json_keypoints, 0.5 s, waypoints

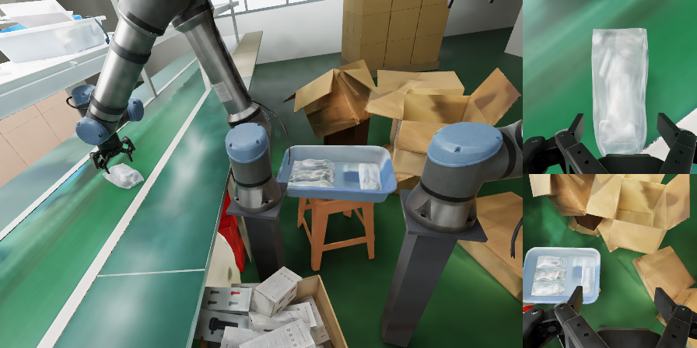R 371 -306 435, 50 2 -87, 1 -100 -1, 87. L 42 822 73, 10 24 -97, 92 -39 0, 88. Camera -568 -6 543, 75 30 -58, 27 -95 -14
{"right": {"points": [311.3, -308.1, 538.9, 370.1, -252.6, 435.2, 371.6, -359.9, 434.2]}, "left": {"points": [30.4, 793.6, 188.9, 91.7, 800.9, 72.8, -7.2, 843.3, 73.1]}}

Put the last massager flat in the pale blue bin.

{"right": {"points": [311.3, -308.1, 538.9, 370.1, -252.6, 435.3, 371.6, -360.0, 434.2]}, "left": {"points": [38.6, 808.1, 133.1, 99.8, 816.5, 17.0, 0.2, 857.2, 17.3]}}
